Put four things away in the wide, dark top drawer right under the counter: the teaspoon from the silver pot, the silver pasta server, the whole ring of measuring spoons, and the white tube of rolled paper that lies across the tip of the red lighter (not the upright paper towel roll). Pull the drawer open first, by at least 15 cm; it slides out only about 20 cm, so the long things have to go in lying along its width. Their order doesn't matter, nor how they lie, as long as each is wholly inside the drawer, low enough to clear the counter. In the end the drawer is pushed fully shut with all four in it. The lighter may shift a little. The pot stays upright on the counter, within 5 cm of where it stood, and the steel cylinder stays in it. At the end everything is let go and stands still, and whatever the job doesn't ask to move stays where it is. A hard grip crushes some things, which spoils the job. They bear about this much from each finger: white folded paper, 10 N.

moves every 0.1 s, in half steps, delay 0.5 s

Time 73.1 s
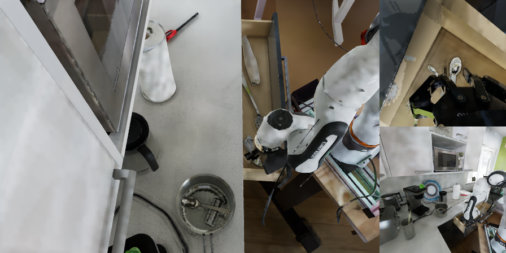C564 R564774348499600501411500455045e614609348

R517346500
R506352495503500500500
R472360471503486500500
R441370449506472501500
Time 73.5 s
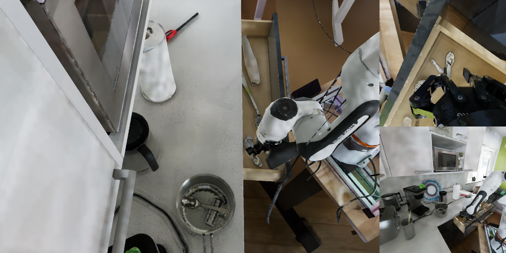C564 R563755346500600500411500455045e635602354

R415386423507460500500
R398402406508454497500
R388420396506452495500
R377432392507452493500
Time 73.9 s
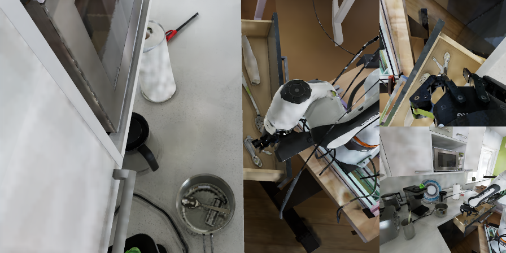C564 R563733343500600497411499454045e658600362

R369446390507450493494
R363456389509448491494
R360466384509448491489
R356472382509448491493
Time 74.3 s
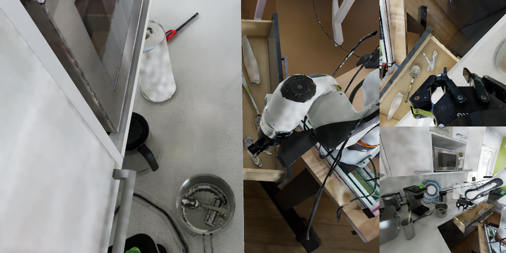C564 R552715331496600497422495438045e659601362

R354476381507448493489
R354480381507448493494
R393490420507464493500
R430500457505478494500
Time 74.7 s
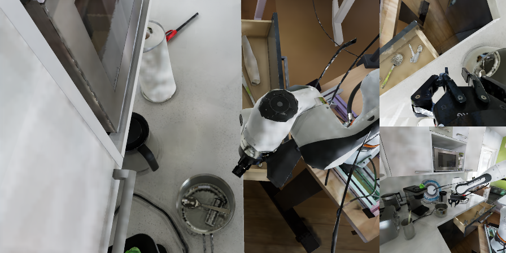C564 R535704314496600497441496420039e644600355

R462506488505490494500
R482502506504496495500
R493498510504498495500
R495498511
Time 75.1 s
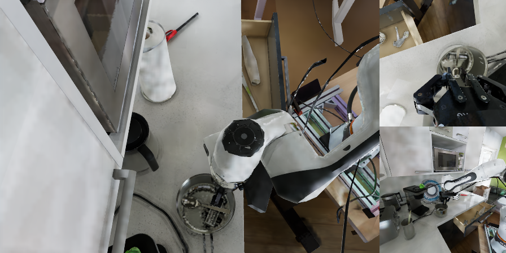C564 R517699295497600498464497407027e627604344

R495500511
R493504507
R495506504
R498506501
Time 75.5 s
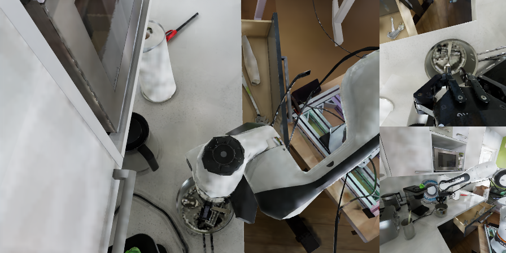C564 R511699290498600499470498405027e620608339

hold
hold
hold
hold
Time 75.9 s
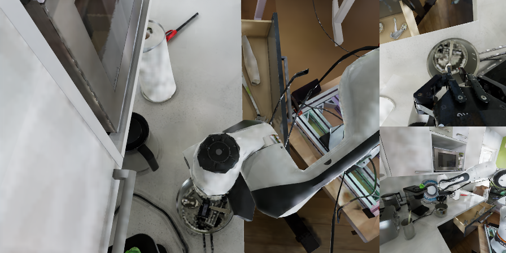C564 R510699292500600500470500405027e619608338

hold
hold
hold
hold
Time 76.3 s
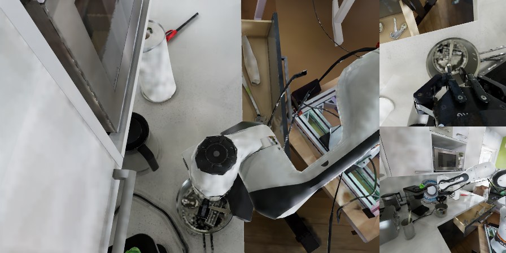C564 R510700292501600500470500404027e618609338

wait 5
R500522500
R497546500
R497570500
R492588499
R488596497
R486596495
R486592495
R489586495
R492576496
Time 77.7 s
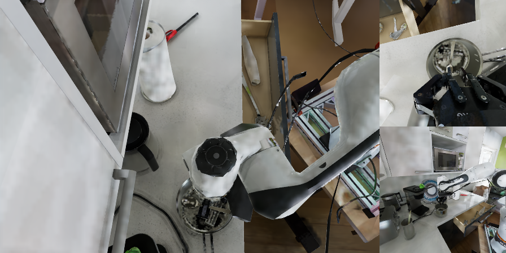C564 R510704292501600501470501404027e617609338

R495568496
R496564495
R498562497
R496546495
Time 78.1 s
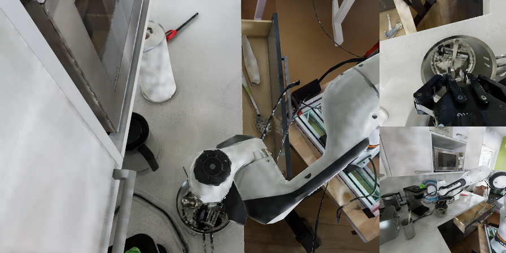C564 R510716292501600502470502404027e614611336

R496532495
R495518494
R495512494494502502500
R495510494494502502474
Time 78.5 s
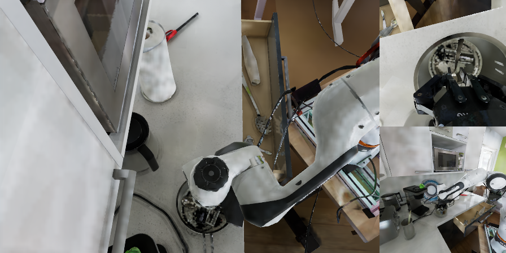C564 R510725293501600502470502404027e611613334

R496510495494502502474
R499510496496502501477
R500508497497500500486
R500506497497500500495
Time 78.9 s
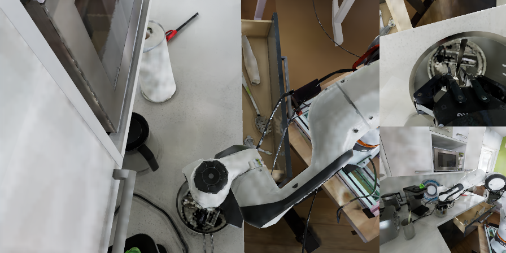C564 R510729293501600502471502404027e610614334

R500506497499500498495
R502486499500500500495
R506464501
R506442501
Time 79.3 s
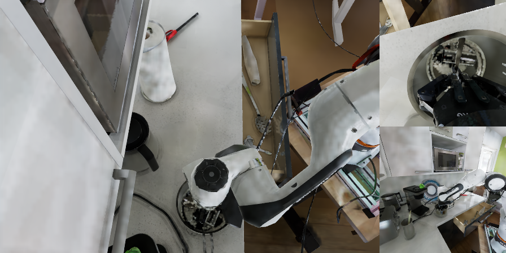C564 R509729292500600501470501405006e610614334

R506422501
R507408503
R508400504
R509400506
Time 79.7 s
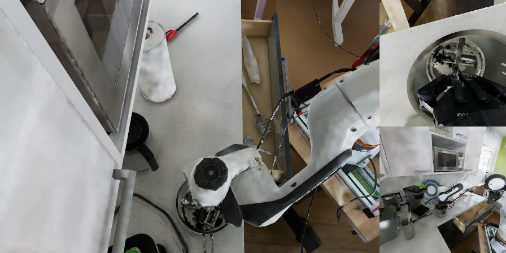C564 R509729292500600500469500405006e610614334

R509404506
R507406507
R507408510
R505410511505500496495
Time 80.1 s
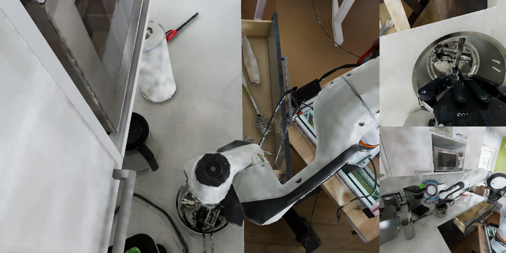C564 R509722292499600499470498405006e612612335

R505410511506500498495
R504430512506500498495
R504450512506500498495
R505470514508502497495
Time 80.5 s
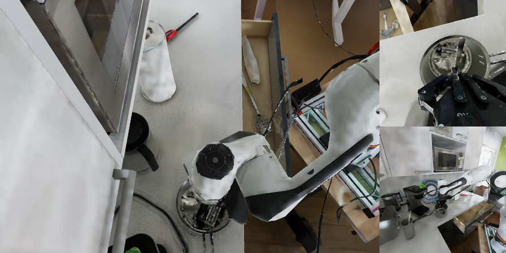C564 R509711291499600498470497405006e616610337

R505480514508502497495
R503482515508502497495
R502482513506502498495
R501482512507502500495
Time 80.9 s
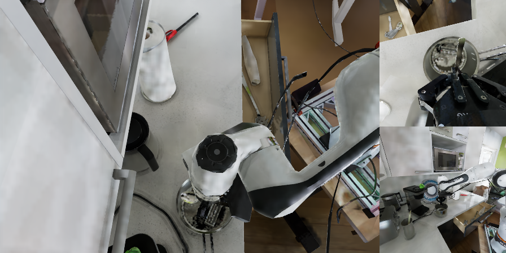C564 R509701291499600497470497405006e618609338

R500486507
R501492502
hold
hold
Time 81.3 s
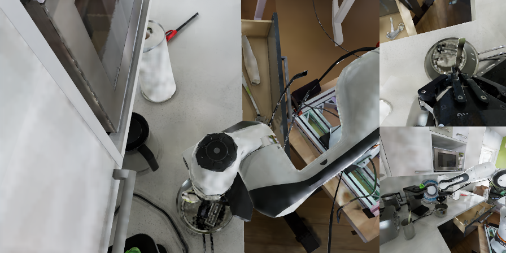C564 R510700291500600497470498405006e618609338

hold
hold
hold
hold
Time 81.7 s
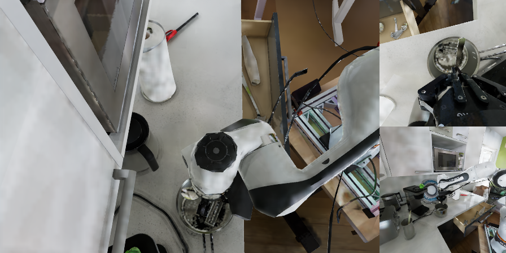C564 R510698292500600500470500405006e618609338

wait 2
R532508544499510498495
R562516586499520498495
R589522623498528501495
R608520642497532502495
R617522645496532505495
R622524641495532506495
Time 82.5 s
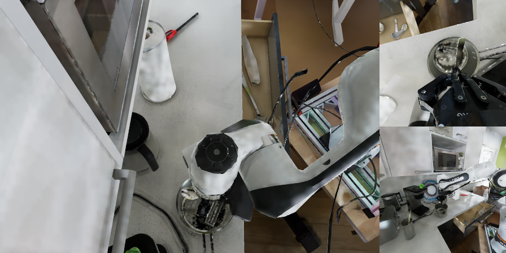C564 R510698292500600501469500405006e618609338

R621532637496532508495
R619538634496534508495
R617546630496534508495
R613550628496532508495
